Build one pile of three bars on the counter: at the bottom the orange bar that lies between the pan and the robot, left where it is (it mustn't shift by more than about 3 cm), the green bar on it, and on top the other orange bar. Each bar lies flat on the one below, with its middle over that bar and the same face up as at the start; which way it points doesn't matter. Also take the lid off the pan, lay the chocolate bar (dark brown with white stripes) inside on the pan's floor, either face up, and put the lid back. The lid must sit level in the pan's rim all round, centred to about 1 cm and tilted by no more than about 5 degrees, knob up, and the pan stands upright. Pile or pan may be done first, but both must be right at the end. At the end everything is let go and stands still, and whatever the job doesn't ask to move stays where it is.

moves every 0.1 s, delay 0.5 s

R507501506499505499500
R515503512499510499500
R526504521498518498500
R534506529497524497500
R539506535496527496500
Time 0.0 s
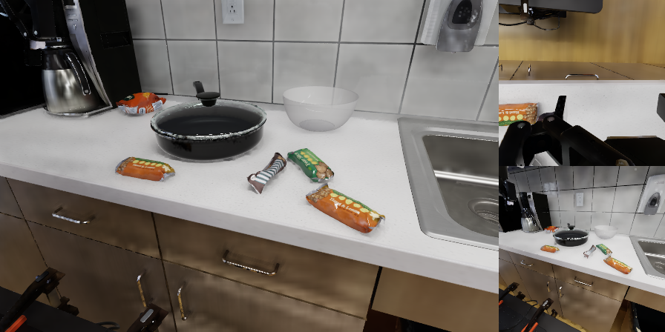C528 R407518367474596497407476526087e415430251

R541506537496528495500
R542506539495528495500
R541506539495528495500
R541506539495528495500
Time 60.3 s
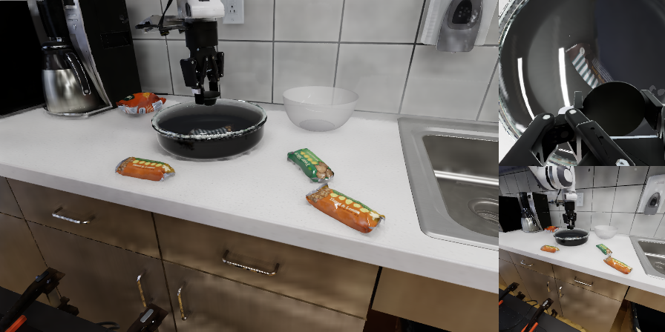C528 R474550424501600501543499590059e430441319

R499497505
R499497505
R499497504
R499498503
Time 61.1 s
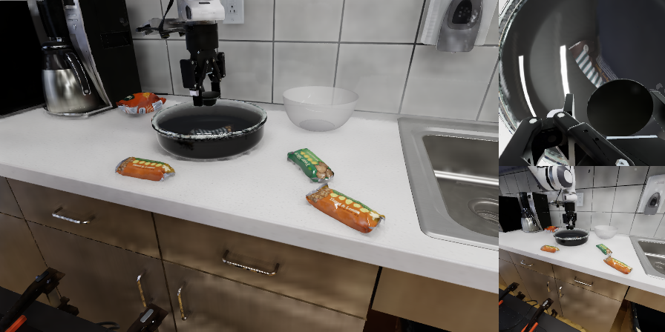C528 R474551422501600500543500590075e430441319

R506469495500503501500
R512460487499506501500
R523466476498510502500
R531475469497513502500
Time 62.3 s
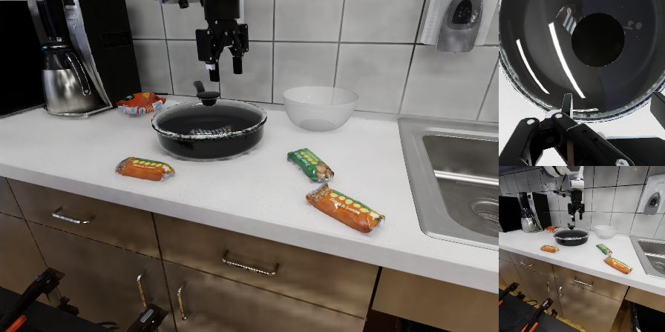C528 R488537416502600502559497581082e432438313

R524514476501513502500
R524516477501513502500
R525519478502514502500
R529522477502516502500
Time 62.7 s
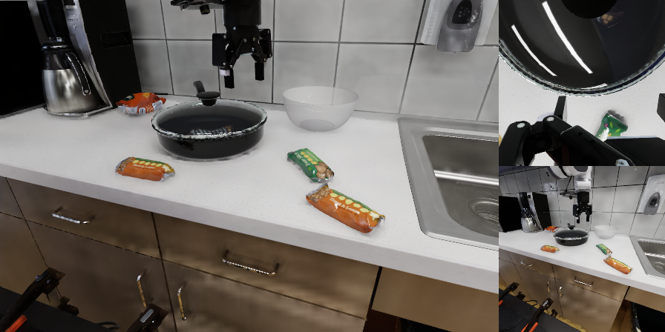C528 R498540408502600499570499572088e435438312

R524520481502513502500
R525523481502514502500
R526525482502515502500
R528527481502516502500
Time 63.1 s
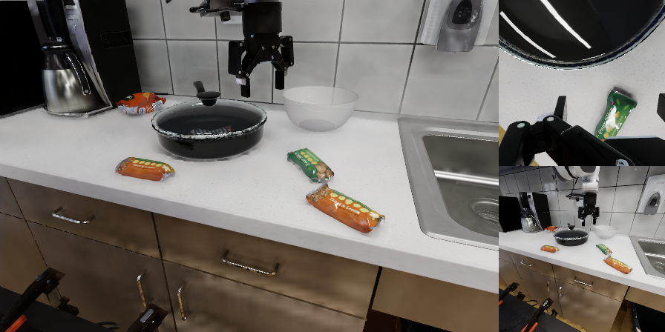C528 R507543400502600498579499561088e437438311

R523524484501513502500
R520524487501512502500
R516523490502511502500
R515522493502510502500
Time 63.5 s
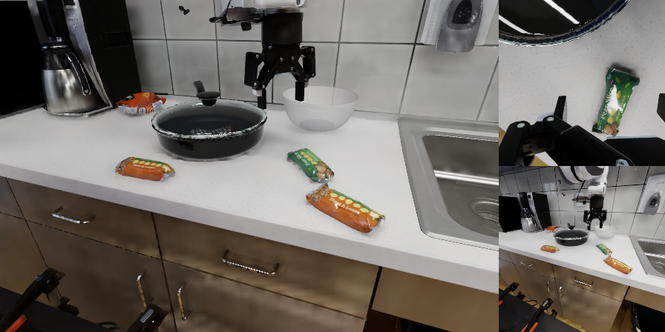C528 R516547393502600498587499550088e439438311

R513520493502508502500
R511518494502507502500
R508516497502506501500
R506515499502506501500
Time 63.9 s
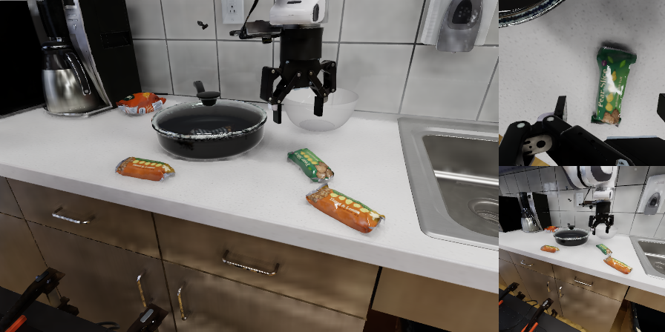C528 R523553387502600498592499538088e442440313

R504515500501505501500
R503516499501505502500
R504516499502505502500
R504514500502504502500
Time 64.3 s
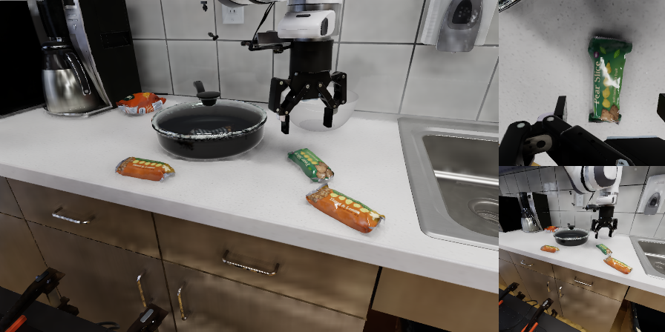C528 R527557384501600498595499531088e444442315

R503511500502503501500
R502508501502502501500
R501507501
R501506501
